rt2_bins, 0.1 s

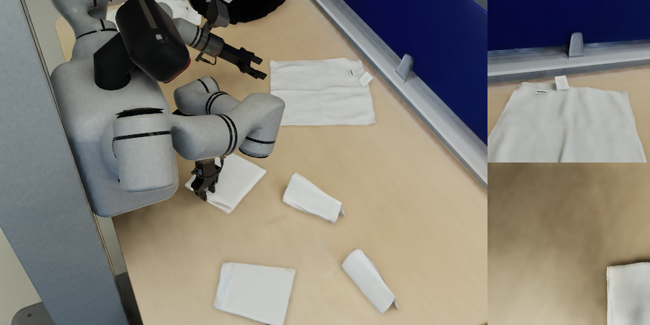R 167 42 34, 1 0 -100, 85 52 1, 27. L 424 327 143, 80 -21 -56, -24 -97 2, 64. Camera -70 -785 1082, 25 62 -74, 93 -37 0

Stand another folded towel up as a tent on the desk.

0 127 128 126 128 128 128 142 128 128 128 128 128 128 0
